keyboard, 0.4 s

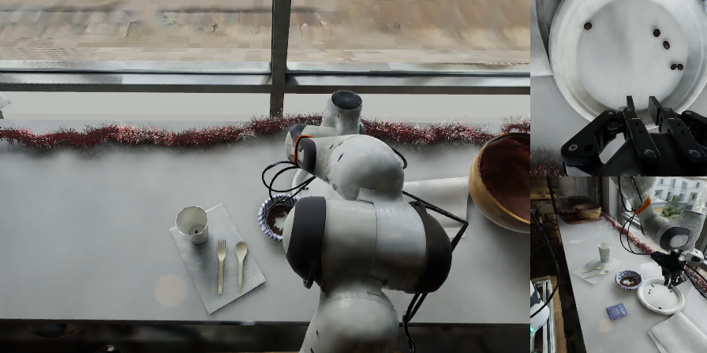R 189 991 535, 1 100 0, -100 1 1, 26. Camera 1039, 0 89 46, 100 0 0

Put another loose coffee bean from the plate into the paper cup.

> d3 f19 w2 x1
